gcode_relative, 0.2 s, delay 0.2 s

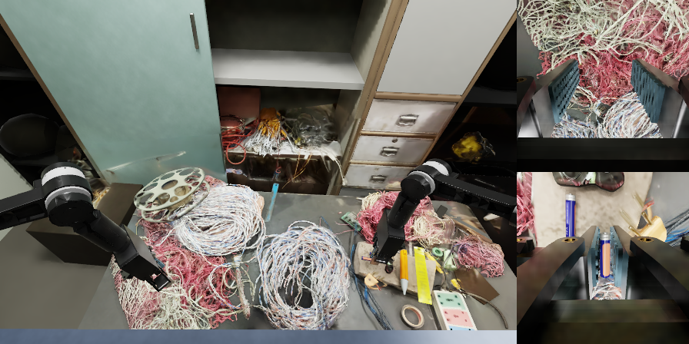R 473 -378 77, -1 -7 -100, -97 26 -1, 9. L 380 250 178, 12 -13 -99, 77 64 1, 49. Base. Camera 107 -1 836, 71 0 -70, 0 -100 0

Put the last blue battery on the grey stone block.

T1 G91 G1 X0.4 Y-3.7 Z0.7 A0.0 B0.0 C-0.7 S0.0
T2 G91 G1 X0.0 Y0.0 Z0.0 A0.0 B0.0 C0.0 S50.4
